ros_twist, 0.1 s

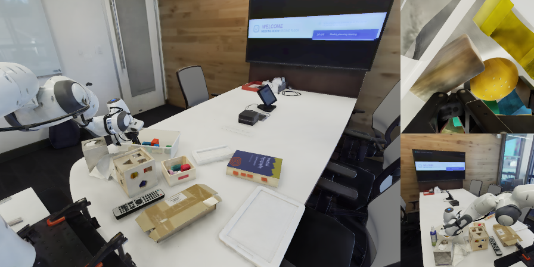R 667 450 17, 29 1 -96, 39 91 13, 58. Camera 79 -489 643, 69 57 -45, 63 -78 -2

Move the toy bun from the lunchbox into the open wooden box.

twist: {linear: {x: -0.011, y: -0.005, z: 0.038}, angular: {x: -0.02, y: 0.03, z: -0.01}}
gripper: {position: 0.018}
